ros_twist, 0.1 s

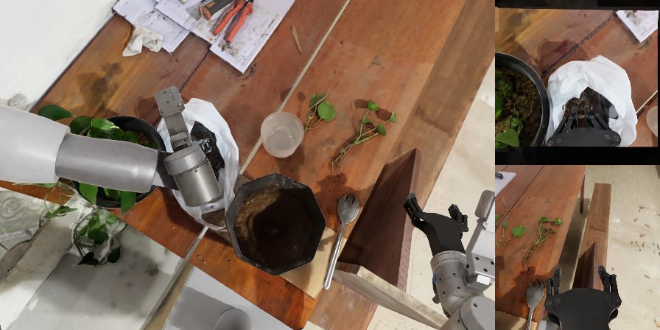R 463 -239 124, 79 10 -60, 13 -99 1, 72. L 394 263 68, 40 36 -84, 71 -71 3, 15. Camera 218 43 751, 26 12 -96, 41 -91 0

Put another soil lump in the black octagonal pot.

right_twist: {linear: {x: 0.000, y: 0.000, z: 0.000}, angular: {x: 0.00, y: 0.00, z: 0.00}}
right_gripper: {position: 0.072}
left_twist: {linear: {x: -0.016, y: -0.046, z: 0.043}, angular: {x: -0.08, y: 0.00, z: -0.97}}
left_gripper: {position: 0.000}
